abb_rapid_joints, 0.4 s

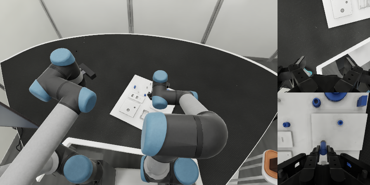R joints -183 -84 129 -134 -90 23, 424 -138 79, -1 0 -100, -44 -90 0, 15. L joints -204 -117 115 -88 -90 18, 328 246 327, 0 0 -100, -67 -75 0, 85. Camera -84 -46 1051, 52 2 -86, 2 -100 -2
T_ROB_R: MoveAbsJ [-182.9,-84.3,129.3,-134.5,-89.9,22.7], vmax, fine, tool0;
T_ROB_R: g_MoveTo 15.1;
T_ROB_L: MoveAbsJ [-204.1,-116.6,115.0,-88.4,-90.4,17.6], vmax, fine, tool0;
T_ROB_L: g_MoveTo 84.9;

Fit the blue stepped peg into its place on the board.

T_ROB_R: MoveAbsJ [-181.4,-83.9,128.7,-134.5,-89.9,24.2], vmax, fine, tool0;
T_ROB_R: g_MoveTo 0.3;
